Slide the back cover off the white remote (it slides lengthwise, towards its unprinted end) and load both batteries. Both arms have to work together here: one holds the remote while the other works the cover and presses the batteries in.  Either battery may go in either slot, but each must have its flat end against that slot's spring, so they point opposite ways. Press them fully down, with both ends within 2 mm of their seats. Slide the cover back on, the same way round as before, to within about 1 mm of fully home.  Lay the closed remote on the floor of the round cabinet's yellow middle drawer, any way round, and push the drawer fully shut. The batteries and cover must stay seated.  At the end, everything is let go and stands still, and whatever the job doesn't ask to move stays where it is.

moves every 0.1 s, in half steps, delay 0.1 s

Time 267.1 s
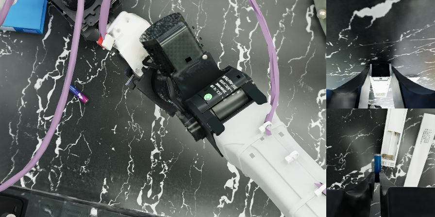C582 R499678285457585529559502581009 L477691312509599493570499572028

R516504523498522492492 L482534494496500511500
R517504521498522492492 L482534494496500511500
R516504517498518492492 L482534494496500511500
R513502513499514494492 L484534493496500511500
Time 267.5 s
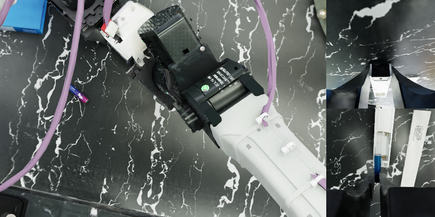C582 R500679288462587532566502575009 L477691312509599493570499572028

R510502510499510494492 L484534491496500511500
R507502505499506496492 L484534493496500511500
R507502503 L482534494496500511500
R505502503 L482534494496500511500
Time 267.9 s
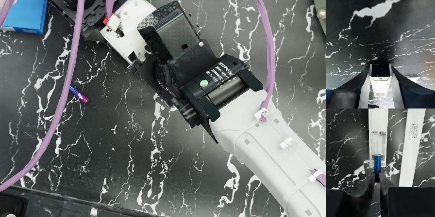C582 R501679289464587532569501573009 L477691312509599493570499572028

R505502503 L482534494496500511500
R505502503 L482534494496500511500
R503502503 L482534494496500511500
L484534493496500511500
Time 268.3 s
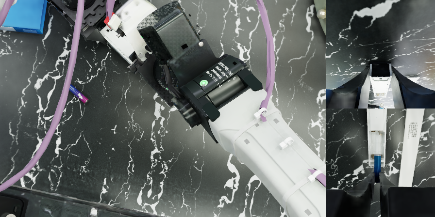C582 R502679289465588533569501572009 L477691312509599493570499572028

L484534493496500511500
L482534494496500511500
L482534494496500511500
L482534494496500511500
R495502505 L484534491496500511500
R492506510 L482534494496500511500
R489508513 L482534494496500511500
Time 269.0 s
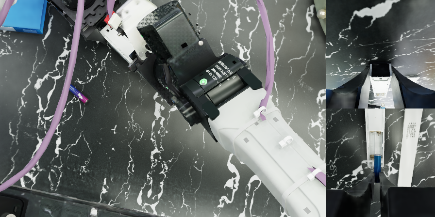C582 R502679289465588533570500572009 L477691312509599493570499572028

R489510513 L482534494496500511500
R489510513 L484534493496500511500
R489508513 L482534494496500511500
R490506510 L482534494496500511500
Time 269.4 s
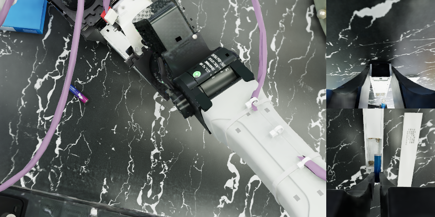C582 R500681291466588533570501572009 L477691312509599493570499572028

R494502508 L482534494496500511500
R495500505 L484534491496500511500
R495496503 L484534493496500511500
R495498503 L482534494496500511500
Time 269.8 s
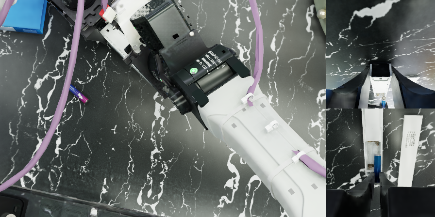C582 R500682292466588532570501572009 L477691312509599493570499572028

R495498503 L482534494496500511500
R495498503 L482534494496500511500
R495498503 L484534493496500511500
R495498503 L482534494496500511500
R495498503 L482534494496500511500
R497498503 L482534494496500511500
L484534493496500511500
L484534491496500511500
L482534494496500511500
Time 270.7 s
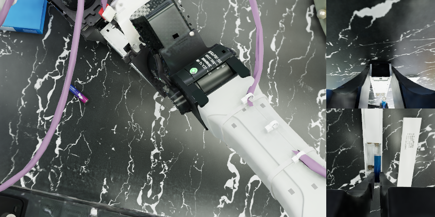C582 R499681292466588533570500572009 L477691312509599493570499572028

L482534494496500511500
R500506498 L482534494496500511500
R498512498 L482534494496500511500
R498518498 L482534494496500511500
R499520496 L482534494496500511500
R502520498 L484534491496500511500
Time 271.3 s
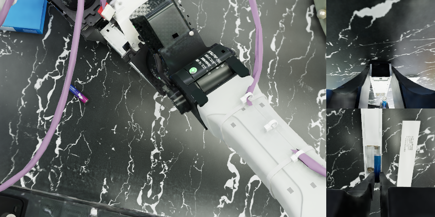C582 R499682293465587534570500572009 L477691312509599493570499572028

R500520498 L484534493496500511500
R501518496 L482534492496500511500
R503516495 L482534494496500511500
R503512495 L482534494496500511500
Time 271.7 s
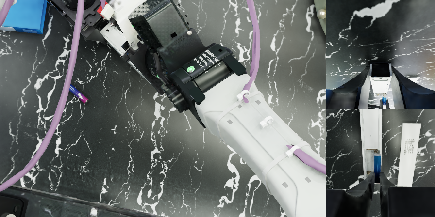C582 R498683294465587534570500571009 L477691312509599493570499572029

R503512495 L484534493496500511500
R503512495 L482534494496500511500
R505512495 L482534494496500511500
R505512493 L482534494496500511500
R505510493 L484534493496500511500
R505510493 L484534493496500511500
R505510493 L482534494496500511500
R507510494 L482534494496500511500
R507506494 L482534494496500511500
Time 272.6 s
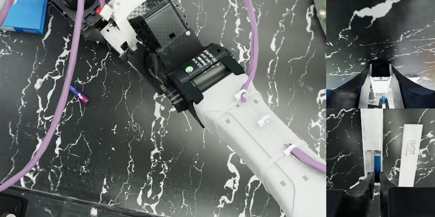C582 R498684294465587533570501572009 L477691312509599493570499572029

R507502496 L484534491496502511500
R505502497 L482534494496502511500
R505502497 L482534494496502511500
R505502497 L482534494496500511500
R505502497 L482534494496500511500
R505500497 L484534493496500511500
L482534492496502511500
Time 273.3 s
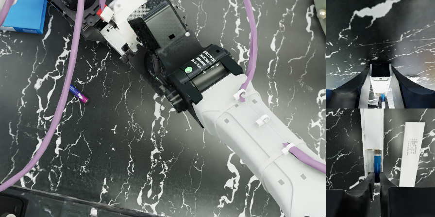C582 R499685293466588533570501571009 L477691312509599493569499572028

R498492500 L482534494496502511500
R498492502 L482534494496502511500
R498494502 L482534494496502511500
R498494502 L482534492496502511500
R498494500 L482534494496500511500
R498494500 L482534494496502511500
R500494502502500500514 L482534494496502511500
R500494502502500500509 L482534492496502511500
R500494502502500500508 L482534492496502511500
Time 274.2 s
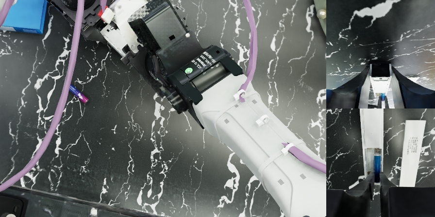C582 R499685293466588533570500571014 L477691312509599493569499572028

R494492501 L484534493496502511500
R492492502 L482534494496502511500
R492492502 L482534494496502511500
R492490502 L482534494496500511500
R492490502 L482534494496502511500
R501476494 L484534493496502511500
R509462488501496504500 L482534494496502511500
R509462488 L482534494496502511500
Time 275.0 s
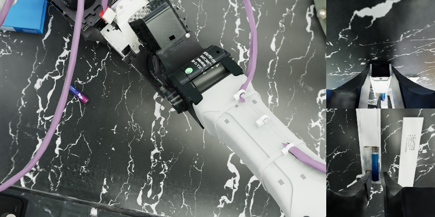C582 R500684293468588534571499571018 L477691312509599493569499572028

R508472490 L482534494496500511500
R504492491 L482534494496502511500
R506508490 L482534494496502511500
R505510493 L482534494496502511500
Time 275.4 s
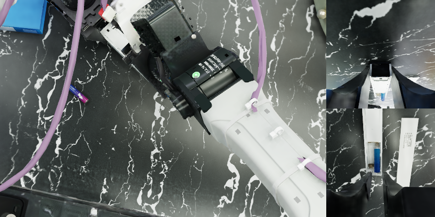C582 R500679292465587535570499571018 L477691312509599493569499572028

R505510493 L484534493496502511500
R505510495 L484534493496502511500
R505508495 L482534494496502511500
R505508497 L482534494496500511500
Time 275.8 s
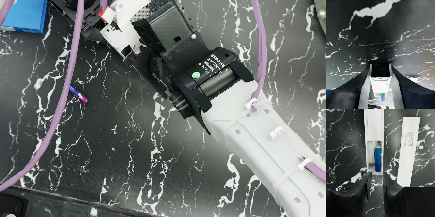C582 R500680292465587534569500572018 L477691312509599493569499572028

R505508497 L482534494496500511500
R503508497 L482534494496502511500
R504506499 L482534494496502511500
R502504500 L482534494496502511500
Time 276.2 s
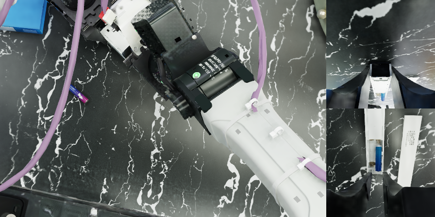C582 R500680291465588533569500573018 L477691312509599493569499572028

L484534491496502511500
L484534491496502511500
L482534494496502511500
R500508502500502500490 L478540493497500513490
R502516502500502500490 L473548492496502517490
R502520502500502500493 L477548487493502516490
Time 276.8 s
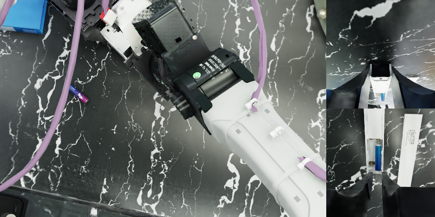C582 R501681291466588533569500572007 L477691312509599493569499572028

R499520504 L478548483493502516490
R494518510 L480548482491502514490
R492520510502500502500 L481546480491502514490
R492522510 L479546480491502514490
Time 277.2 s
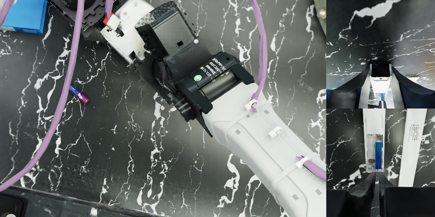C582 R501683290466589532569500572007 L477691312509599493569499572028

R492524508 L479546480491502514490
R488526511 L479546480491502514490
R485526514 L479546480491502514490
R479524517505500503500 L479546480491502514490
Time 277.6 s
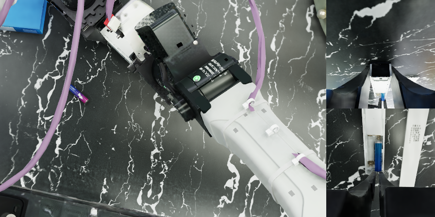C582 R501685290467589531569500572007 L477691312509599493569499572028

R476522520506498507500 L479546480491502514490
R476520520506498507500 L479546480491502514490
R478522519505498505500 L479546480491502514490
R481524515503500503500 L480544484493502514490
